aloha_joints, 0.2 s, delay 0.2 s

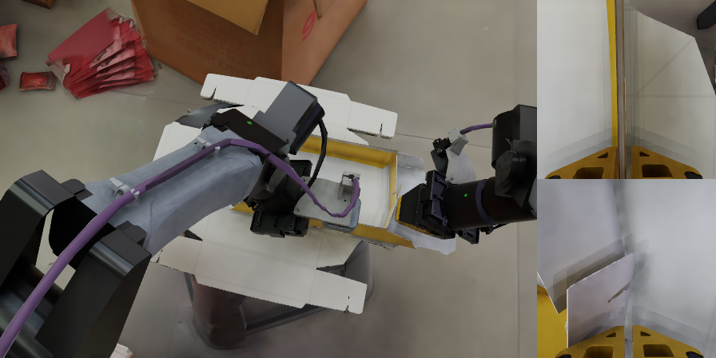R joints -5 110 62 -43 -35 3, 326 -162 28, 4 58 -82, -13 -81 -58, 0. L joints -30 116 74 -39 22 64, 308 -21 24, -7 -39 -92, -99 11 3, 3. Camera 118 7 700, 34 4 -94, 10 -99 0
[-0.530, 2.030, 1.295, -0.684, 0.381, 1.119, 0.03, -0.084, 1.927, 1.091, -0.742, -0.619, 0.056, 0.00]

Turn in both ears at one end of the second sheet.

[-0.530, 2.030, 1.296, -0.684, 0.381, 1.119, 0.00, -0.074, 1.921, 1.109, -0.725, -0.659, 0.072, 0.00]
